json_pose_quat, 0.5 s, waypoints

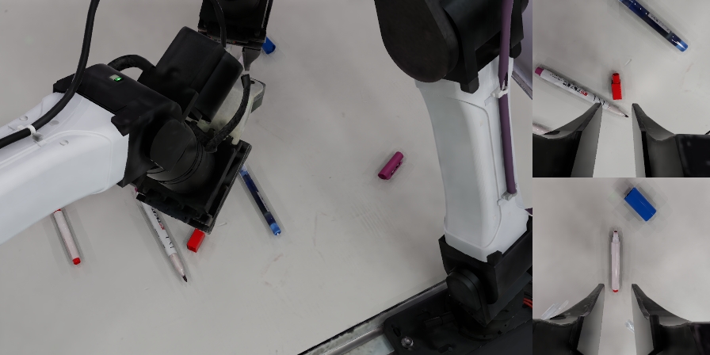R 411 -212 58, 27 -20 -94, -63 -77 -2, 28. L 220 -72 65, 20 -29 -94, -81 -58 1, 31. Camera -116 13 703, 46 -23 -86, -45 -89 0
{"right": {"position": [0.411, -0.212, 0.058], "rotation": [0.048, 0.928, -0.333, 0.162], "gripper": 0.028}, "left": {"position": [0.220, -0.072, 0.065], "rotation": [0.087, 0.875, -0.450, 0.158], "gripper": 0.031}}

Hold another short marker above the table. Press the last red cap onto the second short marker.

{"right": {"position": [0.419, -0.212, 0.054], "rotation": [0.062, 0.921, -0.348, 0.166], "gripper": 0.029}, "left": {"position": [0.219, -0.068, 0.054], "rotation": [0.074, 0.879, -0.446, 0.151], "gripper": 0.032}}
